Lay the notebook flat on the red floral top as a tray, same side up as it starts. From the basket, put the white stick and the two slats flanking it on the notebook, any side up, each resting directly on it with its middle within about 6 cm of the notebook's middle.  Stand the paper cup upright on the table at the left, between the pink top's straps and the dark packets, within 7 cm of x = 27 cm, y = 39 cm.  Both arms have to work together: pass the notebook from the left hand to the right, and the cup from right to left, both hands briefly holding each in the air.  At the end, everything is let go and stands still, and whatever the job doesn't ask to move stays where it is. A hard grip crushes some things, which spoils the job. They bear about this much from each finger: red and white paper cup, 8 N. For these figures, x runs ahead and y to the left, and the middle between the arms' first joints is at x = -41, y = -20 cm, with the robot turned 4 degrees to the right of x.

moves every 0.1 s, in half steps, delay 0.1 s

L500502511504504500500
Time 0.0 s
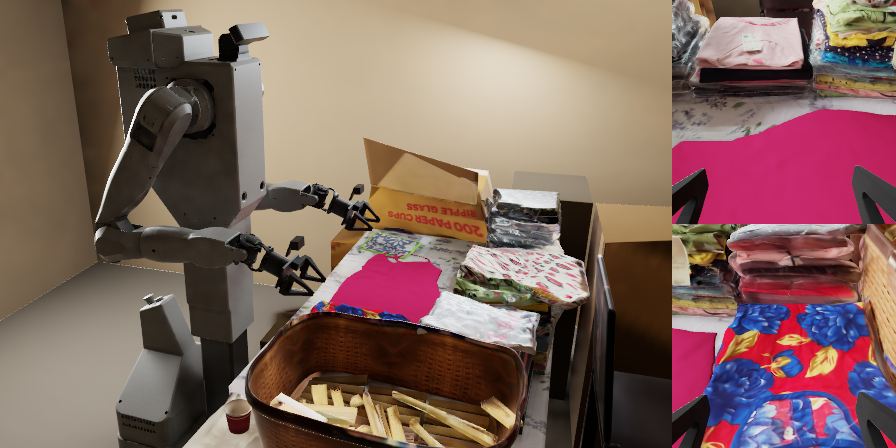C520 R487687627588536470467501406089e339675685 L531685741588535468466501406089e380676791

L500504523509508501500
L503508548518516504500
L502506546518514502500
L501506555522516502500
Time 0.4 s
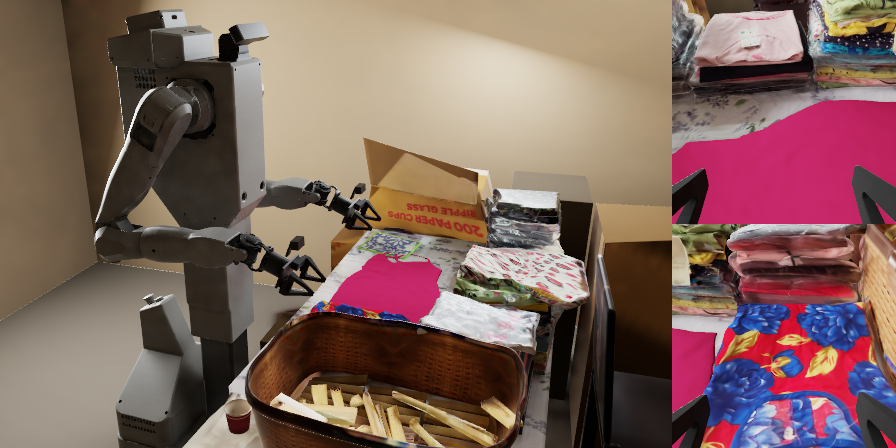C520 R487687627588536470467501406089e339675685 L532685748585540465459509409089e383675799

L499506537516514503500
L498508546520518503500
L501508555522520502500
L500512568527522503500
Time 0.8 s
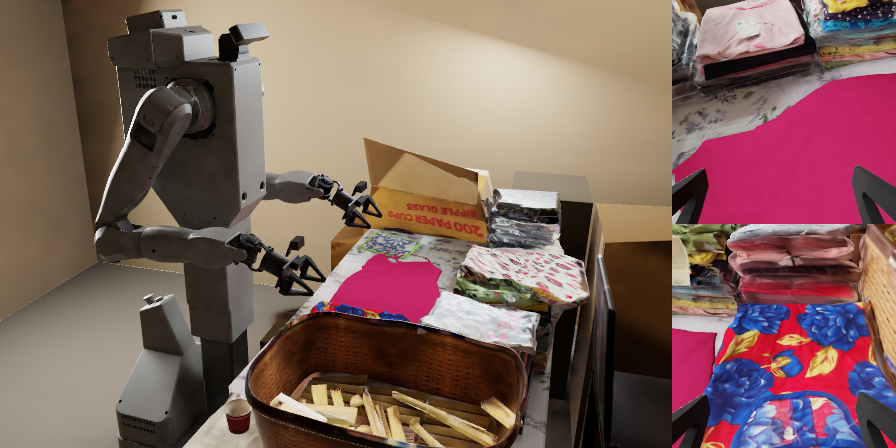C520 R487687627588536470467501406089e339675685 L532686756580546460448518416089e387671814

L501512566527522503500
L500520587536530506500
L500522611546538509500
L504524637555546510500e564380666
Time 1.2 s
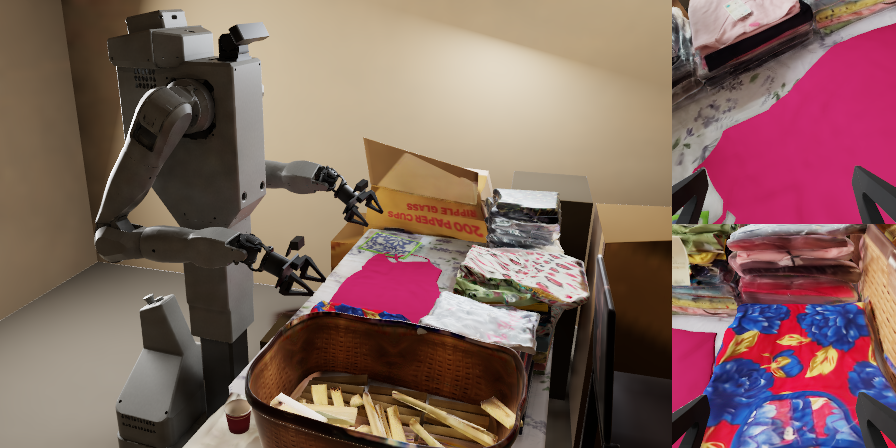C520 R487687627588536470467501406089e339675685 L532688767573554458437529428089e392663831

L503526657562554511500e571360668
L502530672569560513500e575348662
L504532688576566515500e578346646
L503534699580570515500e578350629
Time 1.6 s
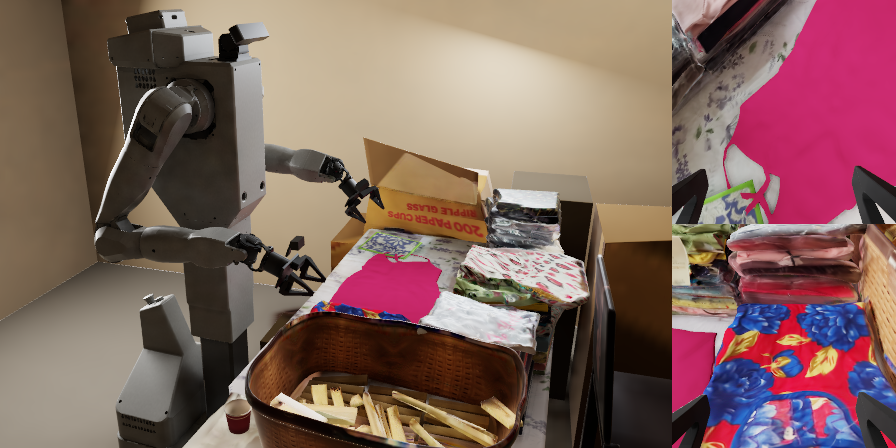C520 R487687627588536470467501406089e339675685 L533692787561568459422543455089e401647852

L504532707583572516500e574360609
L504532707583570518500e569376589
L504532701581566517500e562396569
L503526669568554515500e546428543
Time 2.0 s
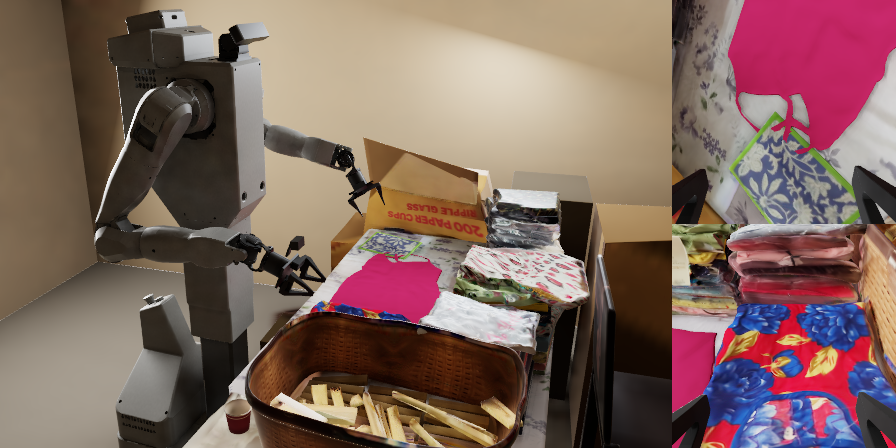C520 R487687627588536470467501406089e339675685 L534696818542587474411545508089e409630865

L502520625547538512500
L498514563524522506500
L492514541515514505500e494520489
L494508524508506504500e487532483
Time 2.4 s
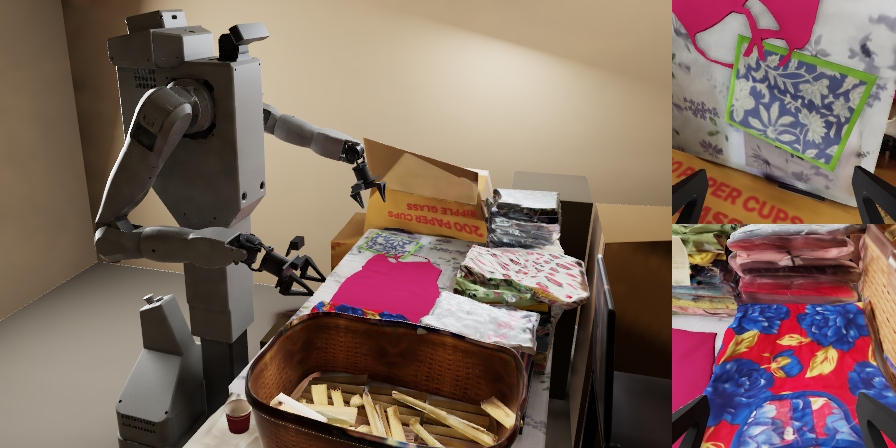C520 R487687627588536470467501406089e339675685 L535698835534593488413536534089e415622870

L500502506
hold
L496502501
hold
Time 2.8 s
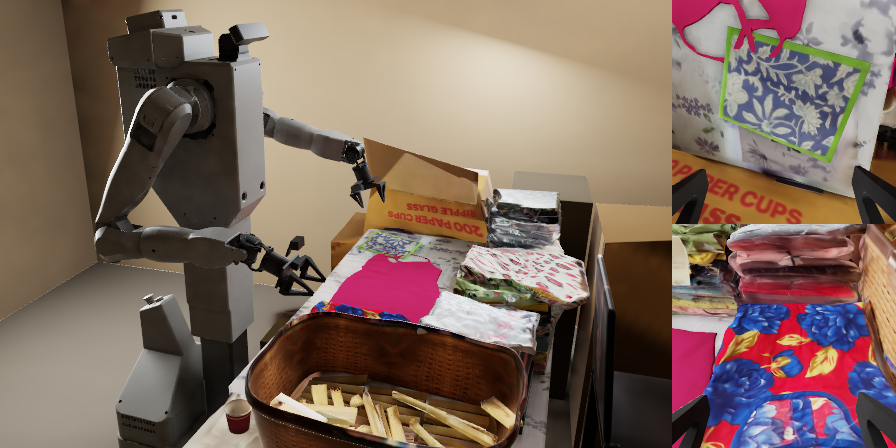C520 R487687627588536470467501406089e339675685 L535699837534593490414535536089e414626868

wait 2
L510508498
L523512494
L559526487501500504500e559544480
L595528480e593548476
L633542474503500503500e638544470
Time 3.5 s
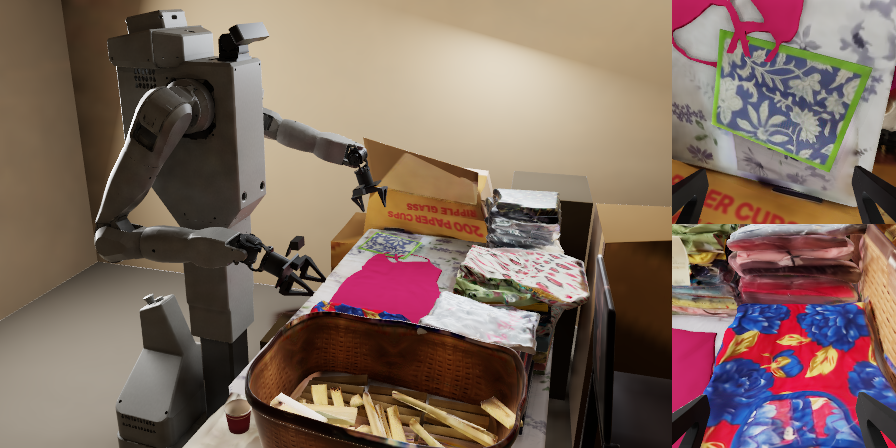C520 R487687627588536470467501406089e339675685 L538703836532594490413533536089e418627867

L633544472e643532473
L631538475e641524471
L622528483503500503500e626520472
L618526484e619520469
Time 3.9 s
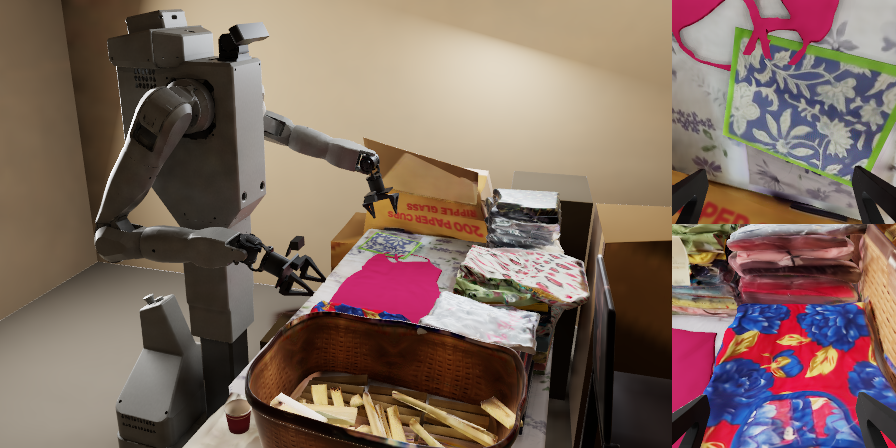C520 R487687627588536470467501406089e339675685 L549709832530595490412531536089e430632864

L612524486e613522465
L606522486e604522464
L604522487503500501500e599526457
L601520486e595530452
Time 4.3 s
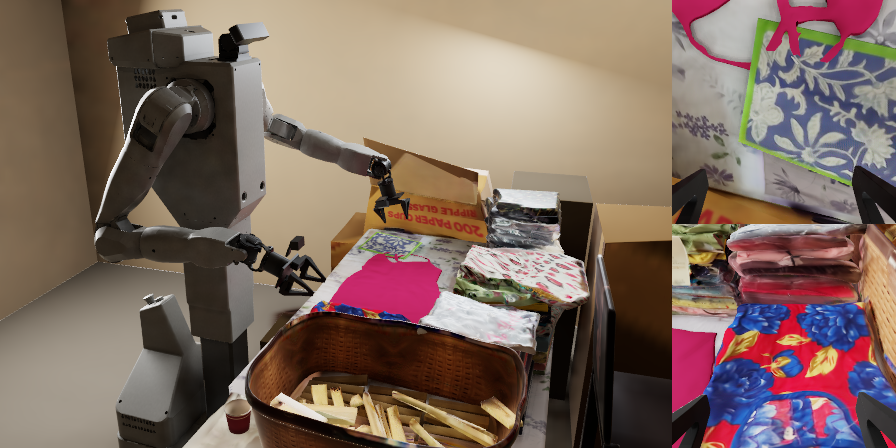C520 R487687627588536470467501406089e339675685 L559714830528595490412530536089e441635861

L597518485503500501500e588532450
L597520485e588536444
L598522483503500501500e588540438
L587522481e580538439
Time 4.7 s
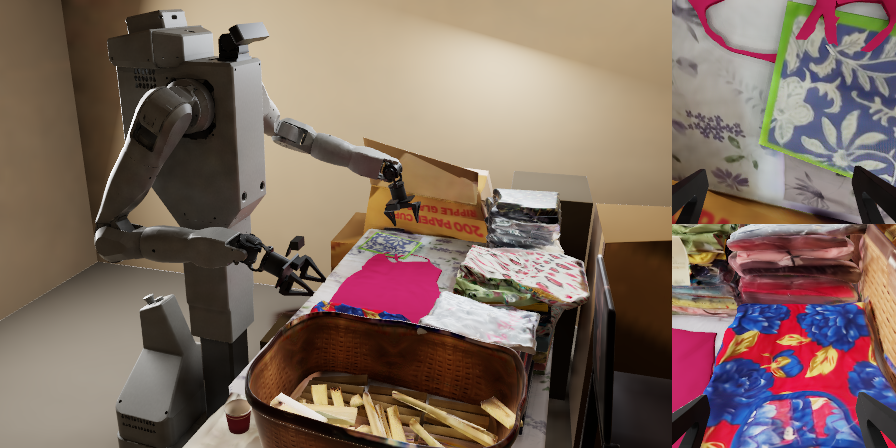C520 R487687627588536470467501406089e339675685 L569717830527596492412528537089e451639856

L586528479e579540432
L589528476501500502500e584538426
L576520476e572532435
L578522475499500503500e574530430
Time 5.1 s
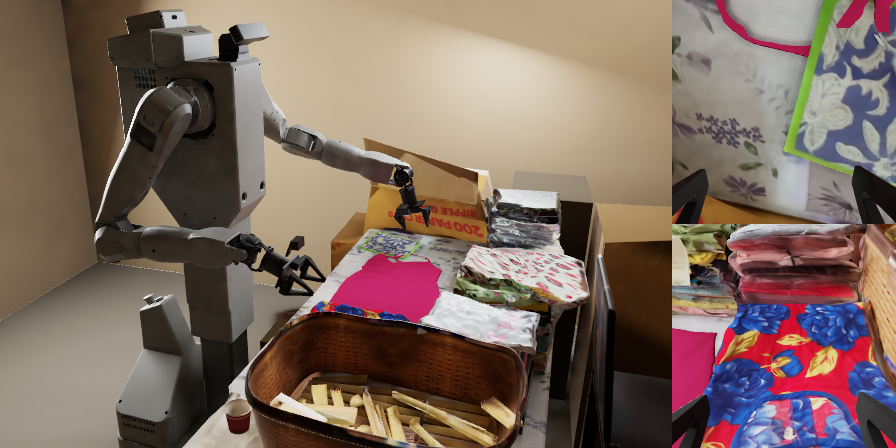C520 R487687627588536470467501406089e339675685 L580722828526596493411526537089e461644847

L570520476e567524435
L571524478e571520431
L561520480499498503500e561516439
L549538482e552516440
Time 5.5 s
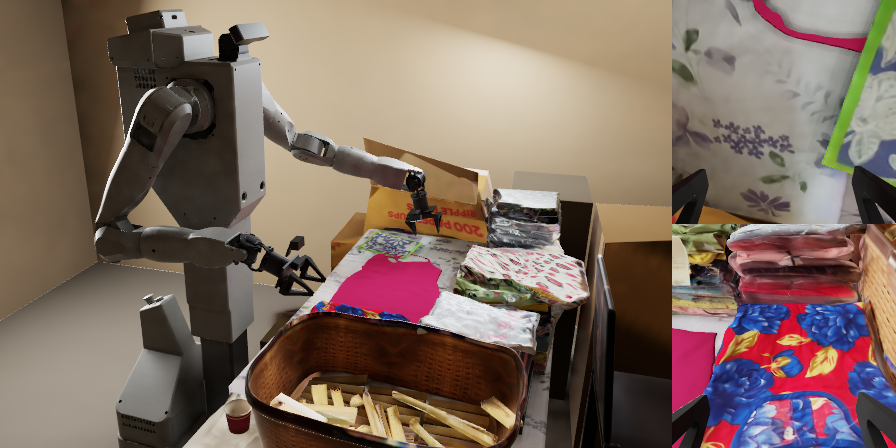C520 R487687627588536470467501406089e339675685 L589726826524597493411524538089e471647838

L538554482
L519554487
L503548490
L502524493
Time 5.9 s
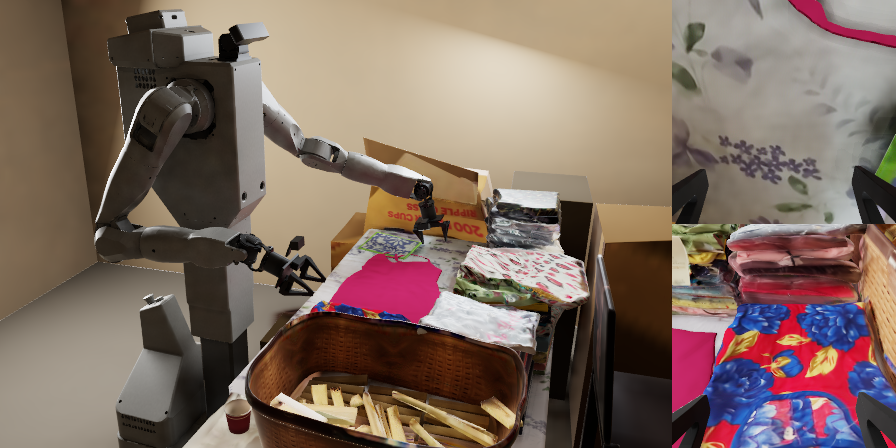C520 R487687627588536470467501406089e339675685 L595736824523597493410524537089e478650828

L504506499
L507496495
L506496498
L504498499
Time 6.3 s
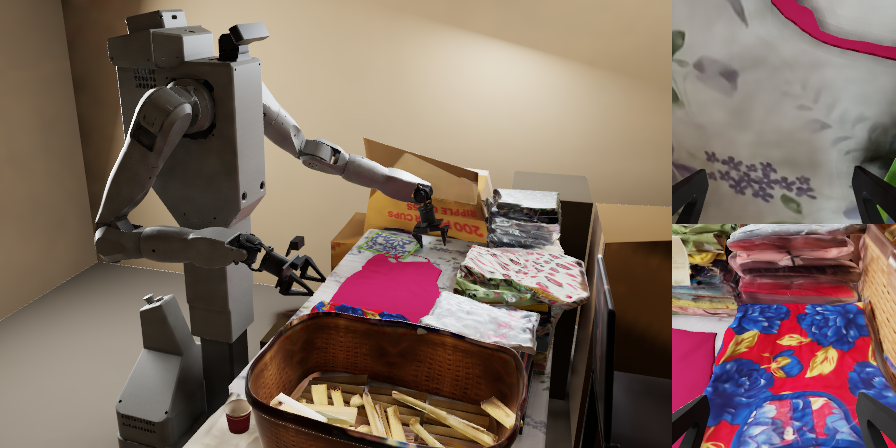C520 R487687627588536470467501406089e339675685 L594738824523597493410524537089e479651827

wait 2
L502504499
L500510500
L500514500
L499518496
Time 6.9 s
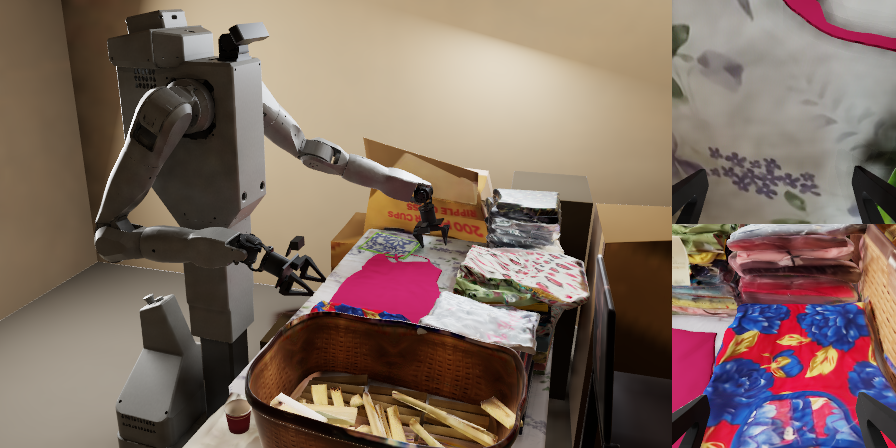C520 R487687627588536470467501406089e339675685 L595738825524597493410525537089e479651826

L498516494
L498516494
L499516496
L499514496
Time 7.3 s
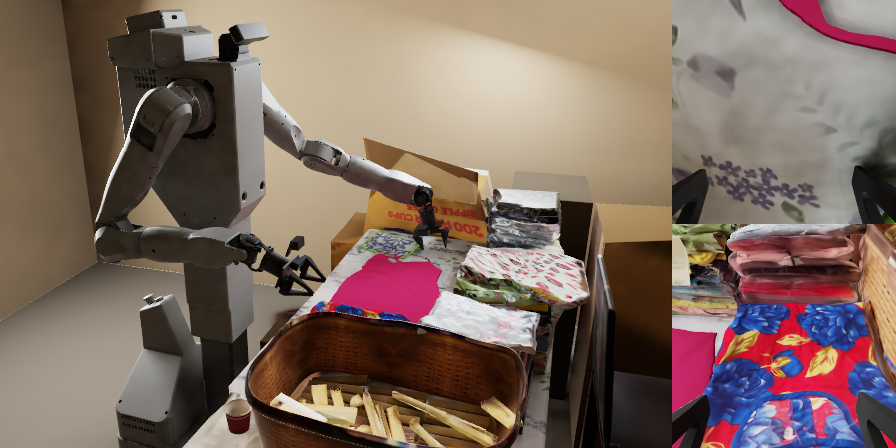C520 R487687627588536470467501406089e339675685 L595740824524597493410525537089e480651825

L500500500
L500500500
hold
hold
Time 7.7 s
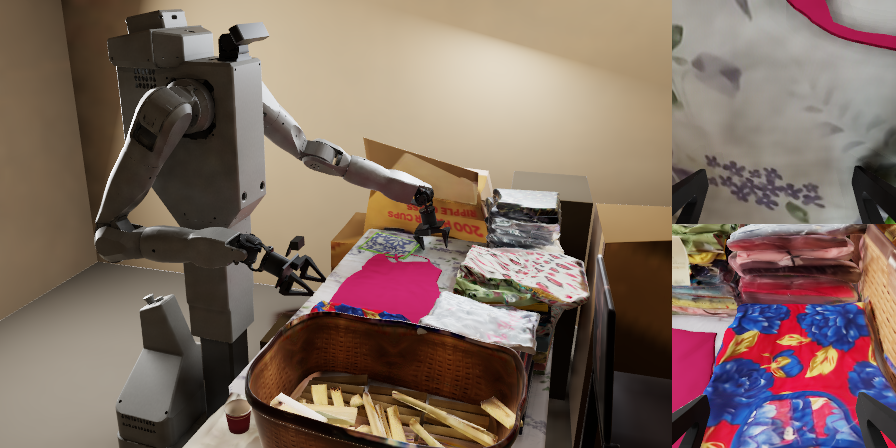C520 R487687627588536470467501406089e339675685 L596740824524597493411525537089e480651825

L487502505
L475502507
L457504512
L449504523
L444506527
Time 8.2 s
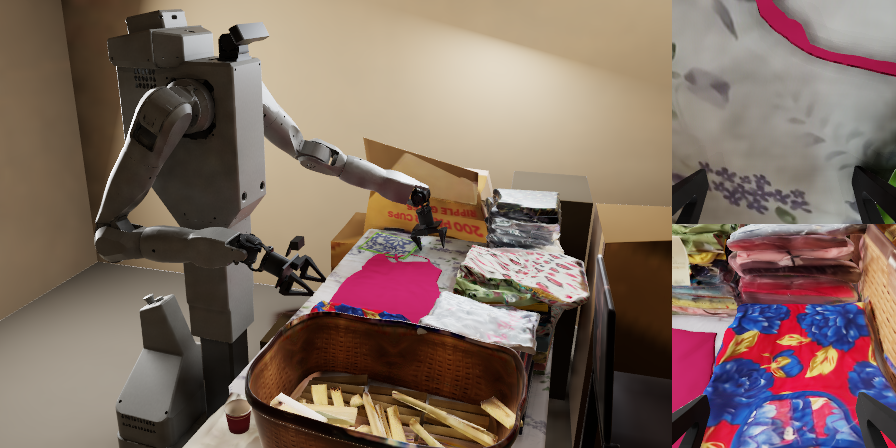C520 R487687627588536470467501406089e339675685 L592739823525596491411526537089e476652828

L443508525
L439510525
L440510522
L438512523
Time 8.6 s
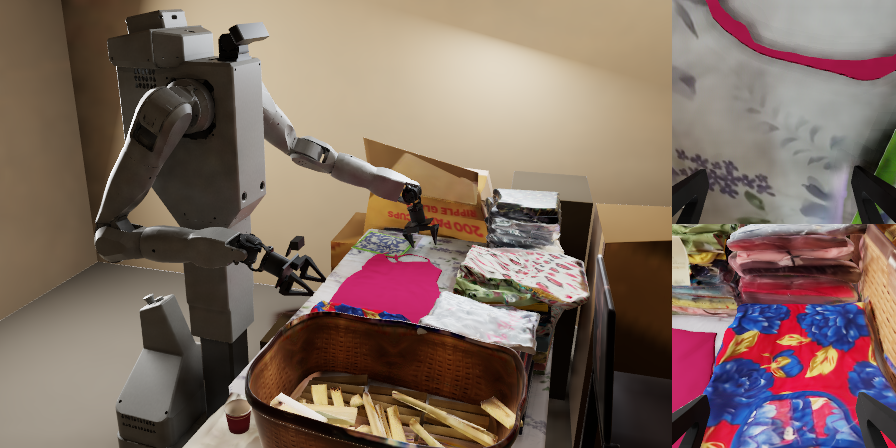C520 R487687627588536470467501406089e339675685 L585738826526596491411527537089e468651836

L439512525
L436514524504500505500
L434516524504500505500
L439516520502500506500
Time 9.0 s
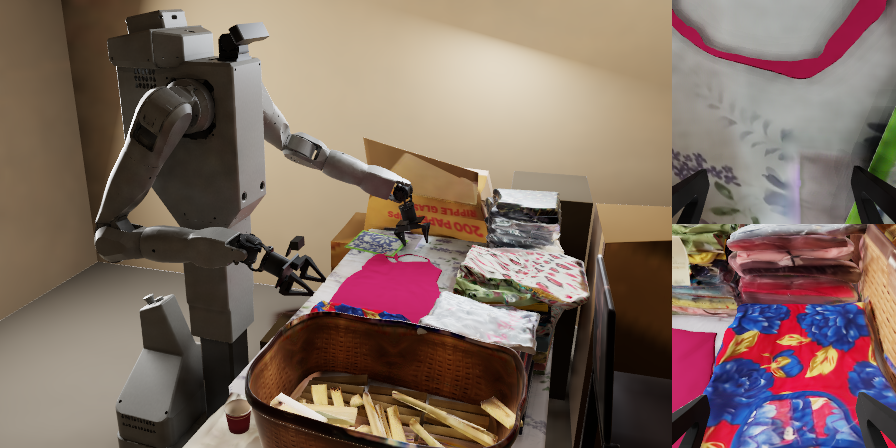C520 R487687627588536470467501406089e339675685 L577737828527596491411528537088e460649843

L444516521503500508500
L459518517503500508500
L474516510502500506500
L479516508
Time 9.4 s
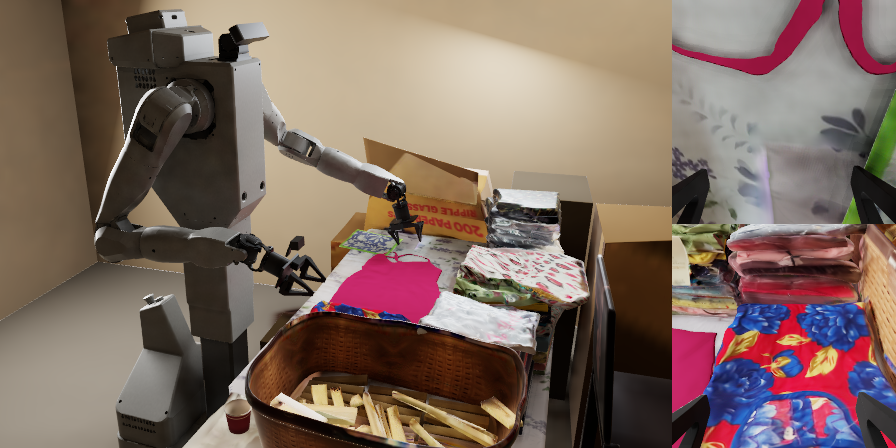C520 R487687627588536470467501406089e339675685 L572737831526596491411528537088e456646848

L479516508502500506500
L481516507502500506500
L481516507502500506500
L481518507502500506500
L481516507
L483514506
L489502504
L492492503
L508462497
L526434490
